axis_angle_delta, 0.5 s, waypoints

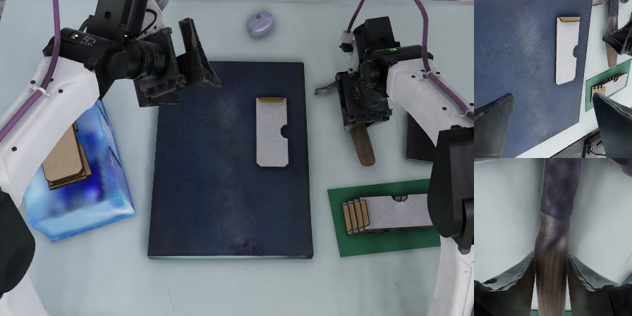R 441 -223 21, 27 5 -96, 16 -99 0, 31. L 421 84 177, 42 -51 -75, 3 -82 57, 84. Camera -4 2 880, 39 1 -92, 2 -100 0

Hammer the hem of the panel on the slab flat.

right position: -0.5 3.0 7.7; rotation: 0.85 -0.40 -0.34 23.0; gripper: 1.8
left rotation: -0.68 -0.73 -0.08 0.1
